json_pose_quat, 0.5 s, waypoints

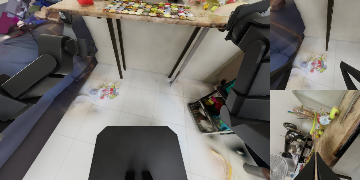R 640 -371 39, 98 -20 0, -7 -35 -94, 2. L 611 280 -84, 84 11 -53, 4 -99 -14, 99. Base. Camera 221 23 157, 51 -1 -86, -1 -100 1
{"right": {"position": [0.640, -0.371, 0.039], "rotation": [0.343, -0.538, 0.457, -0.619], "gripper": 0.002}, "left": {"position": [0.611, 0.280, -0.084], "rotation": [0.072, -0.875, 0.019, -0.478], "gripper": 0.099}, "base": [0.000, 0.000, 0.000]}

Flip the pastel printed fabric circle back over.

{"right": {"position": [0.643, -0.368, 0.055], "rotation": [0.237, -0.608, 0.359, -0.667]}, "left": {"rotation": [0.071, -0.875, 0.019, -0.478]}}
